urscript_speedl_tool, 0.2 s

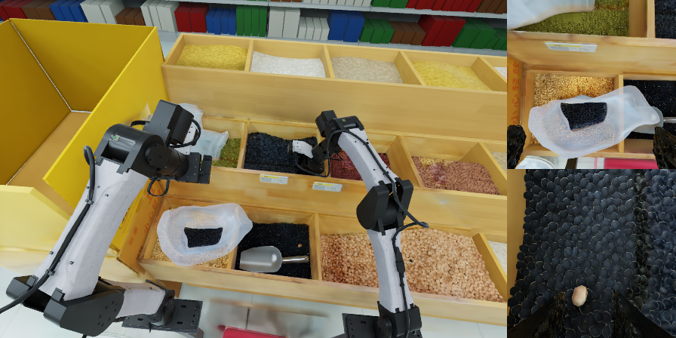R 184 676 548, -48 87 4, 10 1 99, 36. L -154 487 384, 7 86 50, 100 -3 -9, 94. Camera 997, 2 78 63, 100 -2 0

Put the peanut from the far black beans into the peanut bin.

speedl(in_tool([-0.002, 0.000, 0.001, 0.00, 0.00, 0.00]), a=5) # right
rq_move(157) # right
speedl(in_tool([0.000, 0.000, 0.000, 0.00, 0.00, 0.00]), a=5) # left
rq_move(0) # left
